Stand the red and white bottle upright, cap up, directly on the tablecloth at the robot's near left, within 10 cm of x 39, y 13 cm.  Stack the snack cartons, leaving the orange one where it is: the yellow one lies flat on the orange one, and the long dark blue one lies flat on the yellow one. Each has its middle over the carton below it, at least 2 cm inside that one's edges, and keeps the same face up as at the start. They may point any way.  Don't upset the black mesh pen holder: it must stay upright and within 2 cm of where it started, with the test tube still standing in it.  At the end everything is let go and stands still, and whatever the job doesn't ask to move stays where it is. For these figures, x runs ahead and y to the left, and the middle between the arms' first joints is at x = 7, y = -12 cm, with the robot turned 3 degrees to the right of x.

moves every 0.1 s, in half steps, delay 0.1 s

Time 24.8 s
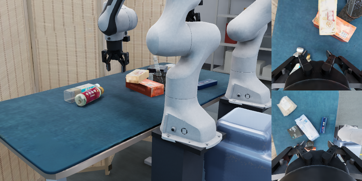C518 R566550643504600500575497434085e650463563 L473593603502600507590501457072e526460522

L435508458472502511500
L429512454470502512500
L419516448468502516500
L430516460471502514500
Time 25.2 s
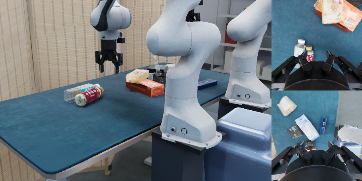C518 R566550643504600500575497434085e650463563 L465593594497600496590501456072e525460522

L427520460471502514500
L430524460471502514500
L430524460473502513500
L435524467475502512500
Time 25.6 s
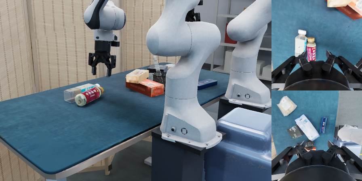C518 R566550643504600500575497434085e650463563 L457595587492599485589500454072e523462524

L445524473478500510500
L453524481482500509500
L459524484484500508500
L463522487486500507500
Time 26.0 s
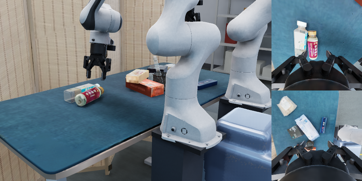C518 R566550643504600500575497434085e650463563 L452597583490597479589500454072e521463527

L463520489486500509500
L465518492488500508500
L469518495490500507500
L471522496492500506500
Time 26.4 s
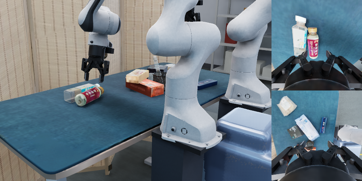C518 R566550643504600500575497434085e650463563 L450599581489596476589499454072e520464529

L472522498492500506500
L474518501492502506500
L475514503495502507500
L476510505495502507500
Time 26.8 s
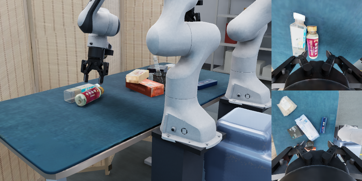C518 R566550643504600500575497434085e650463563 L450601579489596475589498454072e520465530

L477510507495502507500
L477508507496500506500
L479510508496500506500
L485508505
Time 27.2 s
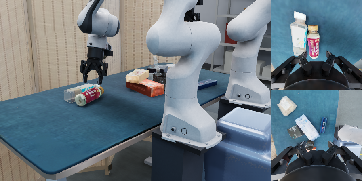C518 R566550643504600500575497434085e650463563 L448601580487595473589499454072e519465531

L491506504
L497502504
hold
L503496501
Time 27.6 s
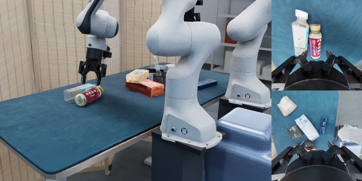C518 R566550643504600500575497434085e650463563 L446602580486595472589500454072e519466533

L504496500
L504498500
L504498498
L504498498
L505498497
L505498497
L505498497
L505498497
L505498497
L504498498
L504498498
hold
